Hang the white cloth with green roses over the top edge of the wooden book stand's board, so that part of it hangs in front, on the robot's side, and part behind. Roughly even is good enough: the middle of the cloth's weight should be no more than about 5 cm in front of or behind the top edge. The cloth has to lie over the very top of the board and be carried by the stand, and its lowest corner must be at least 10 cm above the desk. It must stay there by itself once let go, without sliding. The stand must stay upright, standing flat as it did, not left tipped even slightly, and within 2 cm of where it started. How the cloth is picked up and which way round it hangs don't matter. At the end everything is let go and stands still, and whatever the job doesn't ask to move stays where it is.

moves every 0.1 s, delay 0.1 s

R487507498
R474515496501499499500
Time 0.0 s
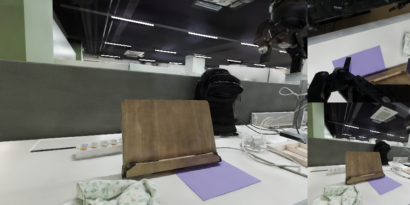C506 R577487348483597480403480486089e591397243

R462521495
R455525494503499498500
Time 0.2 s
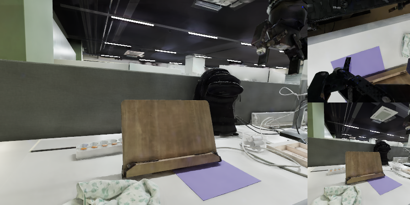C506 R573490347484597480403480484089e590397243

R453526494503500498500
R454525493503500499500
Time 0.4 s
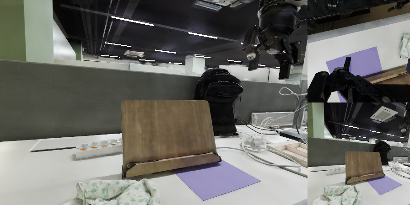C506 R566494347485597481403482483089e590397244

R454524493503501499500
R454524493503501499500
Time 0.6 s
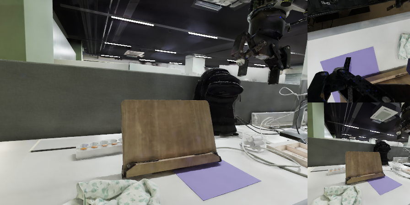C506 R560497345486597482403483482089e590397244

R455524493503501499500
R455525493503501499500
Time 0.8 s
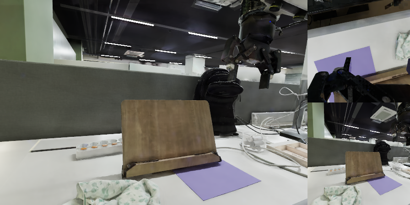C506 R554500344487598483403484481089e590396245

R455526493503500499500
R455526493
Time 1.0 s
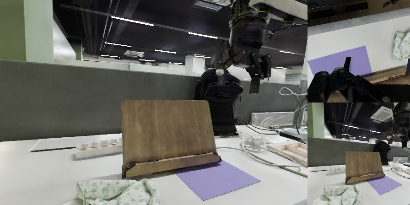C506 R547504343488598485403485481089e590396246

R455526493502500499500
R455526493502501499500
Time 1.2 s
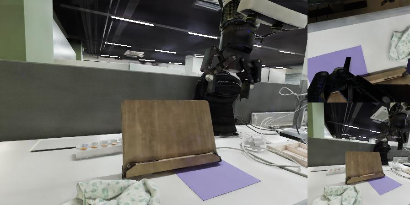C506 R541508342489598486403486479089e589395248

R455525494502501498500
R455526494
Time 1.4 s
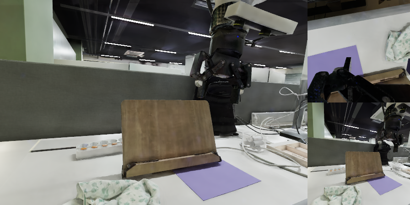C506 R535511341490599487403487479089e587394251

R454526494502500499500
R455526494
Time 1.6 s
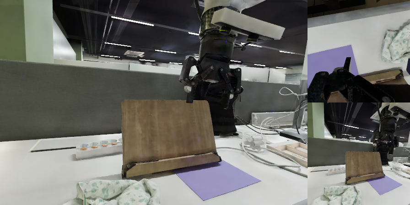C506 R528515341491599488403488478089e585393255

R455526493502500499500
R454526493
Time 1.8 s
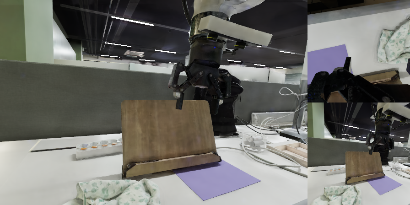C506 R523518339491599489403489477089e582393258

R453525494501501498500
R452524495501501499500
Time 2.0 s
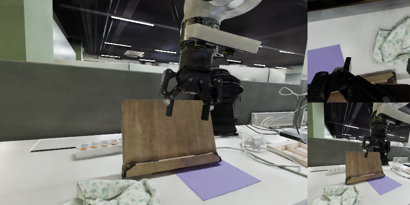C506 R517522338492599491403490477089e579392262

R450524496501501499500
R450525496501500499500
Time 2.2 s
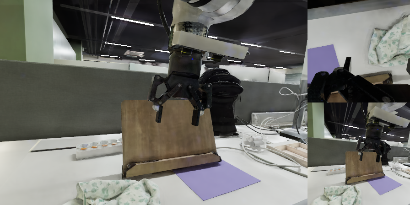C506 R511526337493599492403492476089e576392266

R450525496
R450526496501500499500
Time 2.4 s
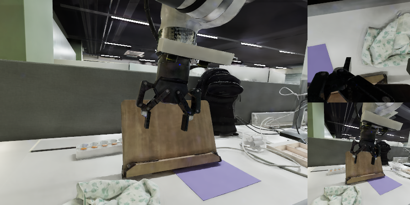C506 R504529336494600492403492476089e572392271

R452526497
R452526497502500498500
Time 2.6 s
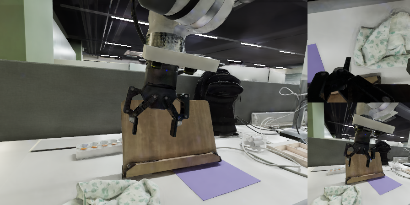C506 R498532335494600493403492475089e567393276

R452527497
R451526497502500498500
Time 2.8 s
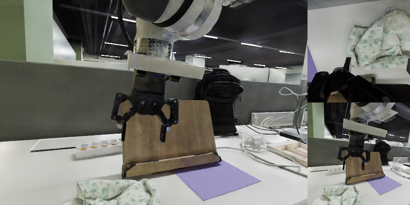C506 R492536334495600494403494475089e563394280

R451527496501500498500
R450527496501500498500
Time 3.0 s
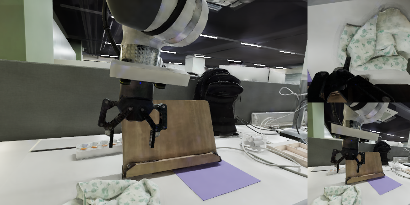C506 R485539333496600495404495474089e559396285

R451527496501500498500
R450528496502500498500
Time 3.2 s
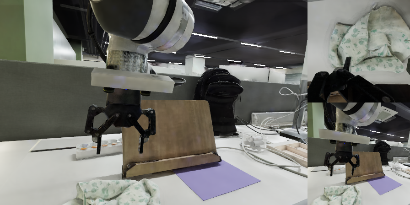C506 R479543332497600496404496473089e554398289

R451528497
R454527498502500498500
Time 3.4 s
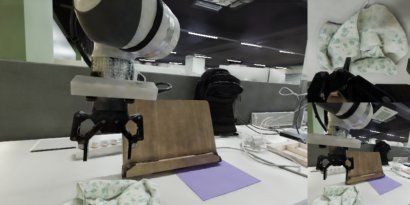C506 R472546330498600497404497473089e549401293

R465521501
R470518502
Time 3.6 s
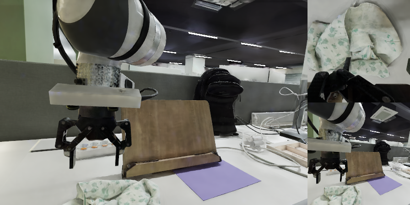C506 R467550329498600497404498472089e545404295

R475515503502500499500
R477513503
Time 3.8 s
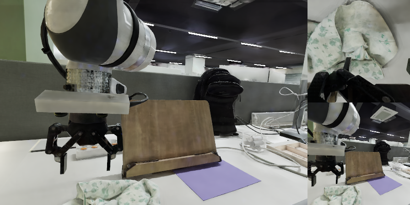C506 R463552329499600497404498472089e542406297

R480511502
R482510502
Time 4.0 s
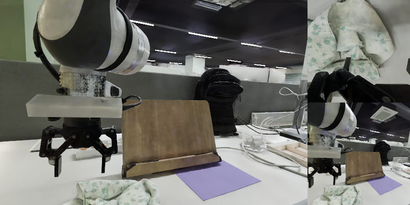C506 R460553329499600498404498472089e540407298

R485509502
R487508502502500498500
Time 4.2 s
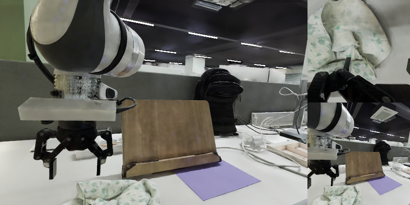C506 R458555329499600498404498472089e538409299

R488507502
R489507502
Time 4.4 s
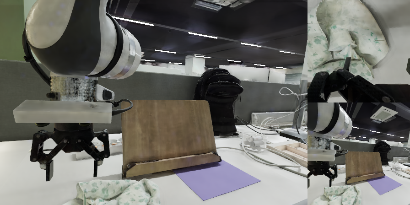C506 R457555329499600498404498471089e537410299

R490506502
R494505502
